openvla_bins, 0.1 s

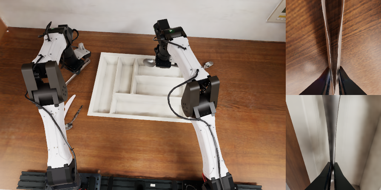R 87 -150 898, -5 22 97, -9 97 -22, 6. L -321 -113 923, -2 45 89, 84 50 -23, 13. Camera 794, 2 -45 -90

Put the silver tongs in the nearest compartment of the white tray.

128 128 129 127 128 128 0 128 128 128 128 128 128 0
